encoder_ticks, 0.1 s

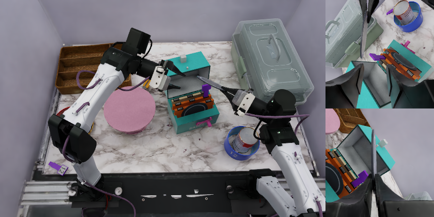R joints 4 46 35 10 -52 -44, 279 -169 290, 57 82 -1, 61 -41 68, 3. L joints -29 101 106 -55 67 86, 299 -18 321, -22 -92 -31, -72 37 -59, 36. Camera -156 38 956, 48 0 -88, -1 -100 -1
2090,2575,2448,2167,1462,1549,3,1718,3195,3252,1418,2813,3030,36

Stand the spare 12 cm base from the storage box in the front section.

2109,2587,2431,2197,1459,1562,0,1725,3274,3319,1405,2877,3127,37
